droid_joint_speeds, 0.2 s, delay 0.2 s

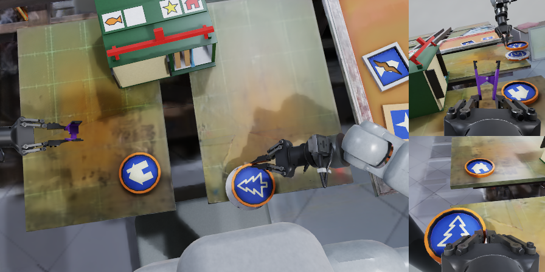R joints -45 -12 -14 129 51 -7 -39, 278 -153 67, 10 70 -71, 99 -14 0, 9. L joints 0 -16 42 -74 -58 -25 85, 426 291 129, -2 -93 -38, -98 9 -17, 30. Camera 112 5 1153, 24 -4 -97, -18 -98 0

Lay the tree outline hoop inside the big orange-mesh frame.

[0.12, -0.32, 0.07, 0.03, 0.22, -0.32, 0.08, 1.00, 0.00, 0.00, 0.00, 0.00, 0.00, 0.00, 0.00, 1.00]
